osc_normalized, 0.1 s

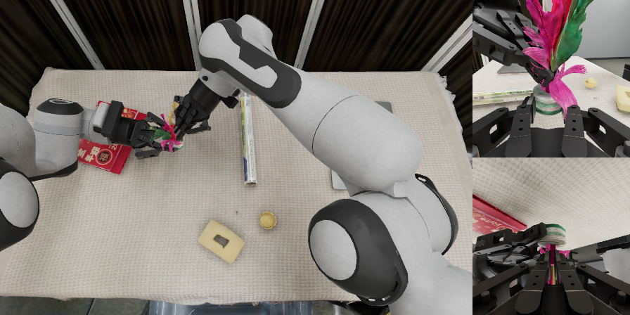R 566 169 152, -56 58 -59, -72 -70 0, 5. L 561 190 112, -9 -99 -13, -100 9 0, 30. Camera 245 2 846, 36 1 -93, 7 -100 1

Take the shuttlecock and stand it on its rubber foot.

[0.002, 0.000, 0.001, 0.000, 0.000, 0.000, 1.00, 0.002, 0.000, 0.000, 0.000, 0.000, 0.000, 0.99]
